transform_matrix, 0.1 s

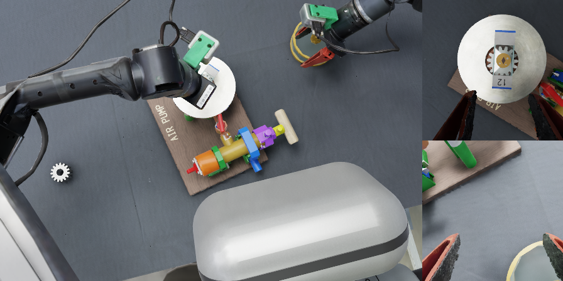R 465 -215 95, -8 71 -70, 94 -19 -29, 67. L 423 45 195, 19 -22 -96, -76 -65 0, 43. Camera 166 75 1037, 17 -5 -98, -26 -96 0
right matrix: 0.339 0.938 -0.077 0.465 0.680 -0.188 0.709 -0.215 0.650 -0.293 -0.701 0.095; gripper: 0.067
left matrix: 0.620 -0.762 0.189 0.423 -0.730 -0.648 -0.216 0.045 0.288 -0.004 -0.958 0.195; gripper: 0.043

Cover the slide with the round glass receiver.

right matrix: 0.186 0.983 -0.012 0.484 0.794 -0.143 0.591 -0.255 0.579 -0.119 -0.807 0.100; gripper: 0.068
left matrix: 0.619 -0.763 0.186 0.424 -0.731 -0.647 -0.217 0.045 0.286 -0.002 -0.958 0.197
